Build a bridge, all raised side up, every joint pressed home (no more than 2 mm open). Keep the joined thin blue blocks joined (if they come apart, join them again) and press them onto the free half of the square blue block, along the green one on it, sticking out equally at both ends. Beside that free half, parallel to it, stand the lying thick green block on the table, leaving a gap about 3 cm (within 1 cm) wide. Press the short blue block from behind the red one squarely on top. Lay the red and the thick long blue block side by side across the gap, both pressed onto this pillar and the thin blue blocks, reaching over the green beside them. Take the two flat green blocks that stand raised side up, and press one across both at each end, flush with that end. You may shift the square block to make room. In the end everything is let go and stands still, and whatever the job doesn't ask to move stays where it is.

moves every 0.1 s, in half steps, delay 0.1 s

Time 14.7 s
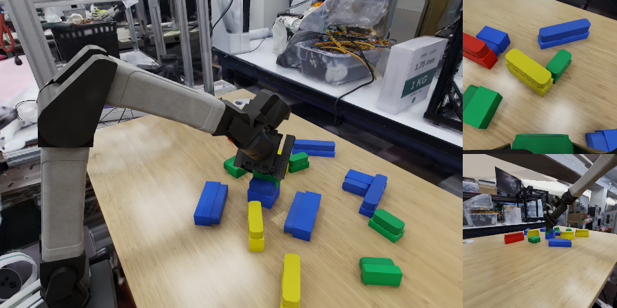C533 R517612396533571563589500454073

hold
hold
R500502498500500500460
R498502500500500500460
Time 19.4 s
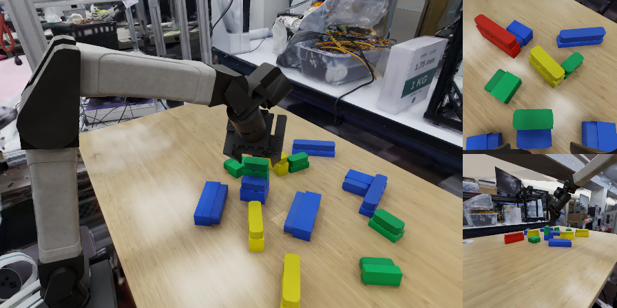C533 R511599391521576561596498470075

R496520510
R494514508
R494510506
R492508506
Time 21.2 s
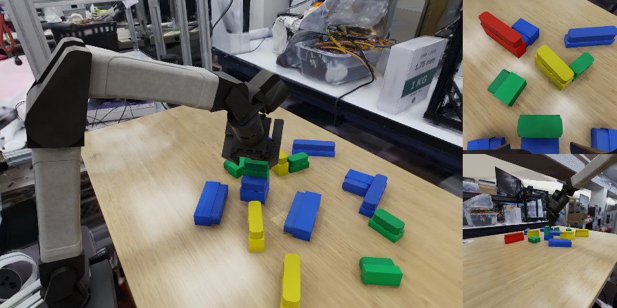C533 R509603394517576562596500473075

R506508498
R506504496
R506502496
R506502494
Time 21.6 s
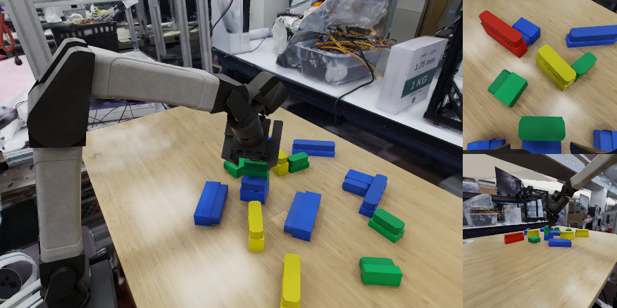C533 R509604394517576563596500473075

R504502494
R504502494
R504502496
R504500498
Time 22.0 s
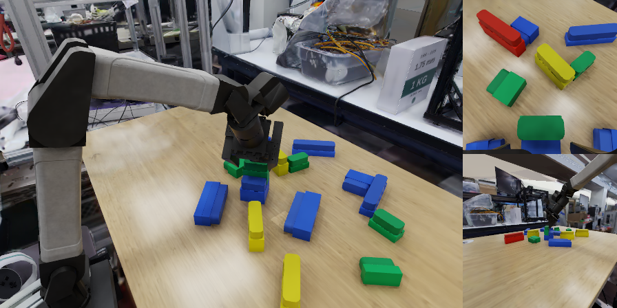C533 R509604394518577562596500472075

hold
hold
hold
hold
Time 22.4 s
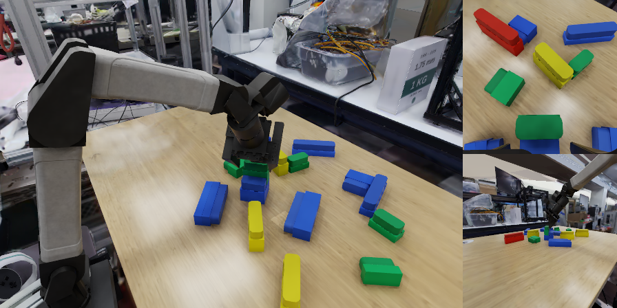C533 R510604394519577561596499471075

R500502504
R502504506
R502510510
R503514512
R503518514
R503516512
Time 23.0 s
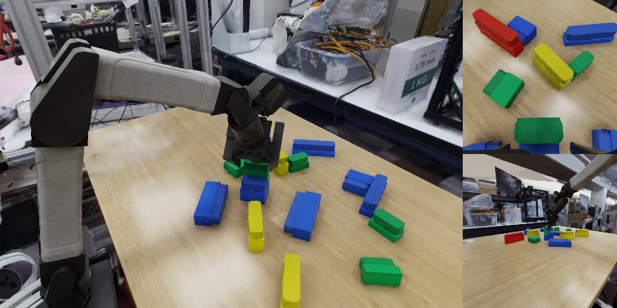C533 R510605395519577561596499471075

R503516512
R503516512
R503516512
R503516512
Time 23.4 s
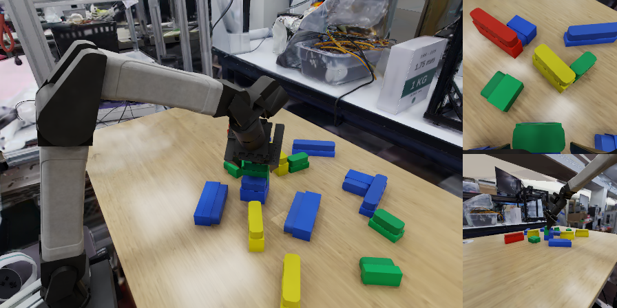C533 R511607397519577561596499471075

R503518512
R503516512
R503516512
R502514510
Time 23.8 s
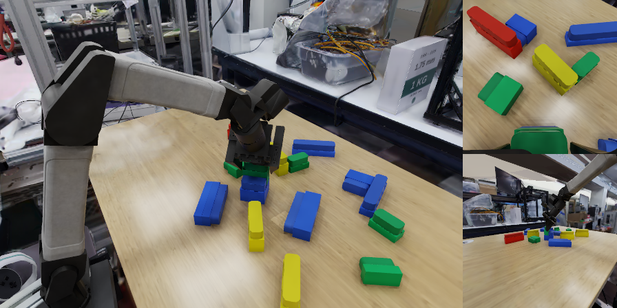C533 R511610398519577561596499471075

R502512510
R502510506
R500506504
R500504502
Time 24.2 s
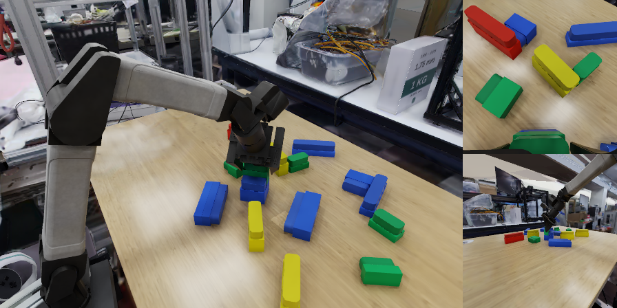C533 R512611399519577561596499471075

R500504502
R498504502
R498504502
hold
R500502500498500502460
R500502500498500502460
R500500500500500500460
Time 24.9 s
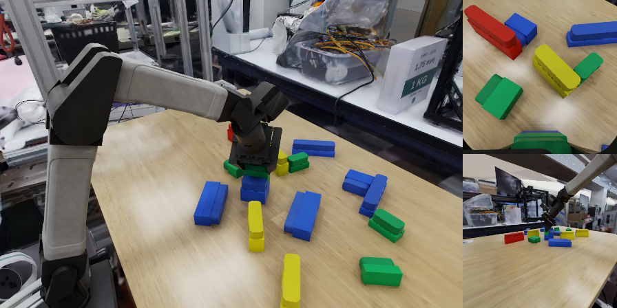C533 R512611400519577561596499471060

R500500498498500500460
R500500498498500500460
R500500498498500500460
hold
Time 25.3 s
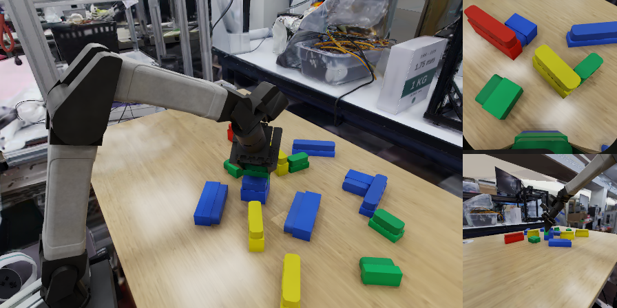C533 R512611400519577561596499471059

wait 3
R498476500
R498450504498498500490
R483426529500486498490
R469408554502474496490
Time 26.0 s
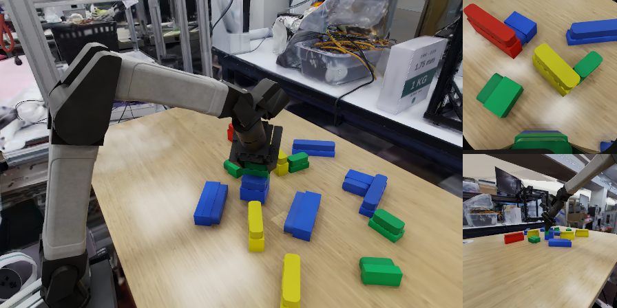C533 R511609400518578559596500471059

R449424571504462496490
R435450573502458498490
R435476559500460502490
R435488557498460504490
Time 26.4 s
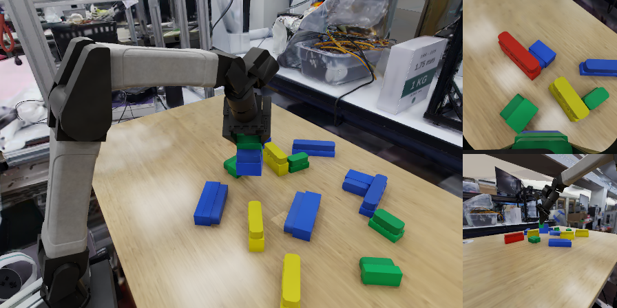C533 R506597411512577562599495487059

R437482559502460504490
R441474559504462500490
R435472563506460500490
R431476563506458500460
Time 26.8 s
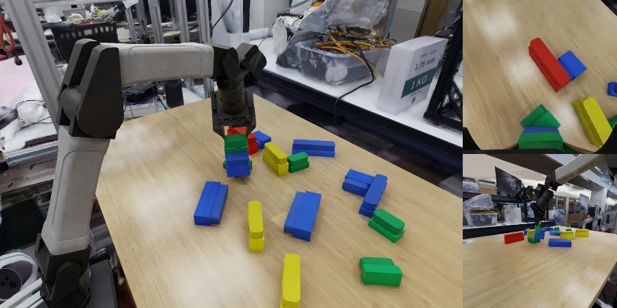C533 R496596421499579561600496507031

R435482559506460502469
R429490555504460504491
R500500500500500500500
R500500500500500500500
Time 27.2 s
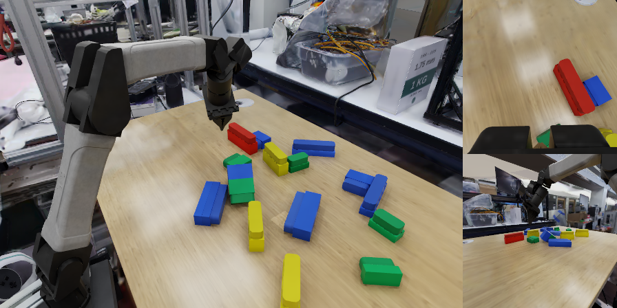C533 R487596430488580559597496524000

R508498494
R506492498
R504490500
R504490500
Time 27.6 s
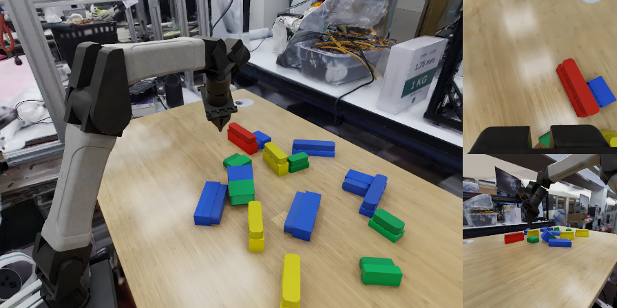C533 R488596429489580558597497523000

R521496485514504505500
R539500472524508509500
R556504451537510514500
R565486443549512512500
R551458468550506504500
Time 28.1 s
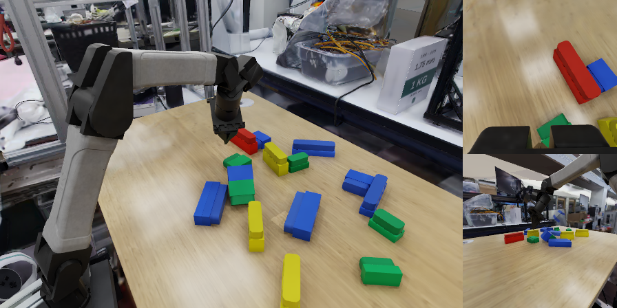C533 R494606419486576563599507514000

R541440476556502497537
R537438474560500493537
R521446475554498493530
R524452457554500493540
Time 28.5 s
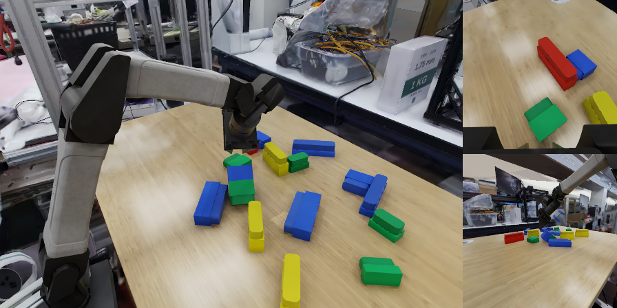C533 R499605412487564576599509509034

R528450449556500489535
R518450453552498490525
R512446455549498486500
R504446464547496482500
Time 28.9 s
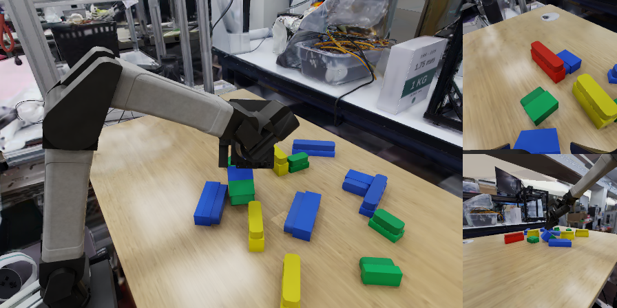C533 R503606401491549587599511505075

R496448468543494480500
R499448472539494482500
R501450478533494482500
R499452488527494483500
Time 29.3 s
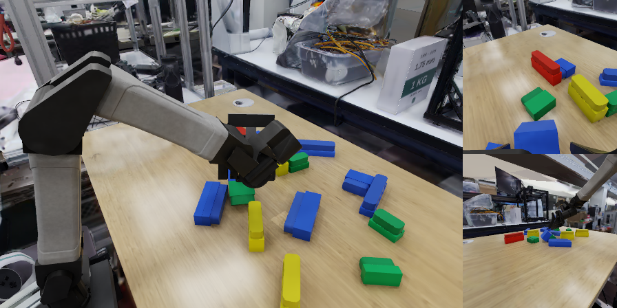C533 R503605395493536593600509504075

R496460496523494485500
R492468500519494485500
R492474500517496487500
R494478498517498487500
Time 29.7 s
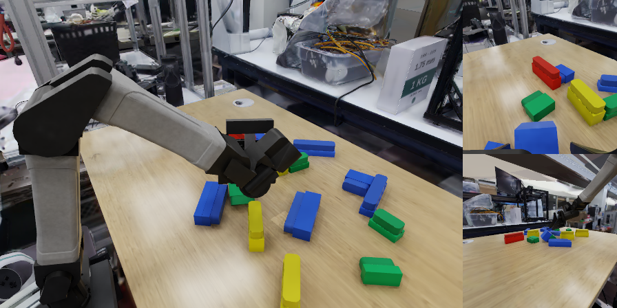C533 R503605394493530595600506506075

R496478498517498487500
R496478496517498487500
R498470498515498487500
R500468498514498489500
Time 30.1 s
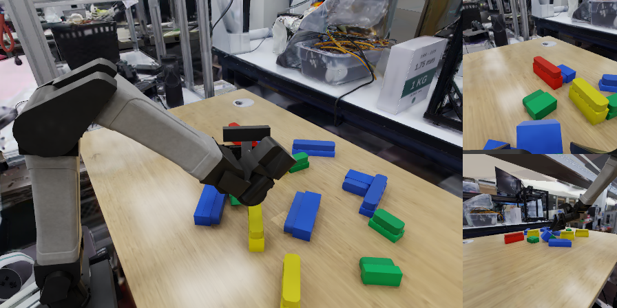C533 R502608394494526596600504505075

R500466498512498489500
R500466498510498492500
R496470496510496492500
R496470496510496494500
